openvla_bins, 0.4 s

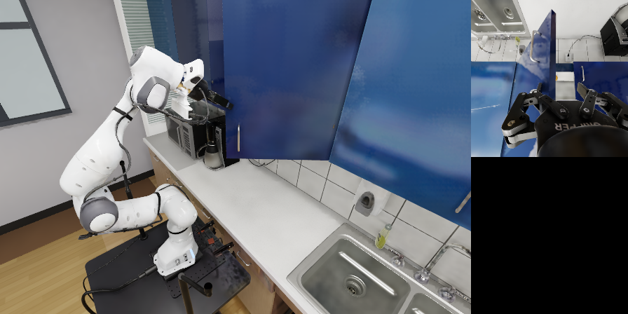R -37 -200 849, 69 23 68, -56 -42 71, 87. Camera 1275, 0 -84 -54

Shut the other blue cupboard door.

132 107 161 128 120 122 255
